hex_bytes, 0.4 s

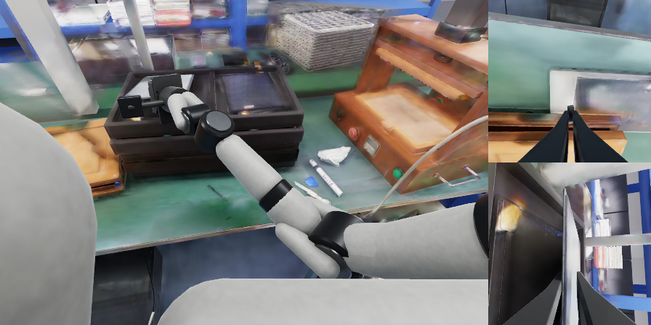R -221 313 535, -67 28 69, -5 -94 34, 11. L -476 461 265, -10 97 23, -95 -2 -32, 4. Base. Camera 564, 0 72 70, 100 0 0

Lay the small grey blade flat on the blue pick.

7F1771810ACB7F9A2AC07800800800800800800FFF800800800
